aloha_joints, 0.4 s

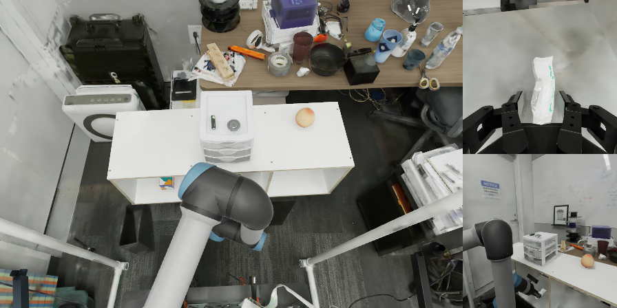R joints -203 -14 104 -218 -79 -14, 656 -80 32, 62 -6 -78, -9 -100 0, 46. Camera 158 -86 1303, 45 0 -89, -1 -100 0
[-3.537, -0.236, 1.813, -3.797, -1.380, -0.238, 0.54]

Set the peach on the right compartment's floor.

[-3.549, -0.328, 1.927, -3.732, -1.397, -0.272, 0.54]
